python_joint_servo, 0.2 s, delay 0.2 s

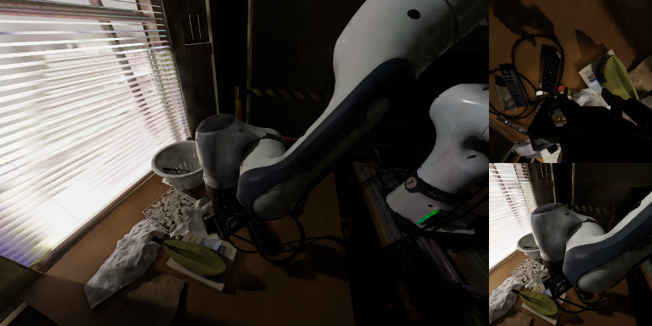R joints 34 36 -13 -107 11 141 57, 583 241 127, -2 0 -100, 66 76 -1, 80. Camera 476 481 596, 20 -74 -64, -97 -26 1
arm.servo_j([0.599, 0.628, -0.223, -1.872, 0.200, 2.454, 0.991])
arm.gripper.move(0.080)

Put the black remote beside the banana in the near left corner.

arm.servo_j([0.615, 0.503, -0.265, -2.213, 0.264, 2.685, 1.090])
